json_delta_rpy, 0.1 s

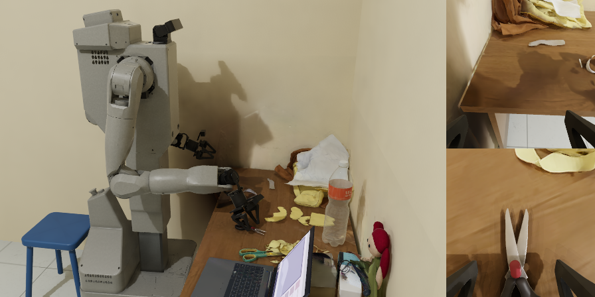R 508 -300 23, 50 -29 -82, -50 -86 0, 71. L 276 241 115, 93 -1 -36, -1 -100 2, 89. Camera 547 -1752 881, -10 93 -34, 99 11 0

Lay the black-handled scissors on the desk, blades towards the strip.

{"right": {"position": {"x": -0.3, "y": -0.8, "z": -1.6}, "rotation": {"roll": -0.1, "pitch": 0.0, "yaw": -0.3}, "grip": 0.79}}
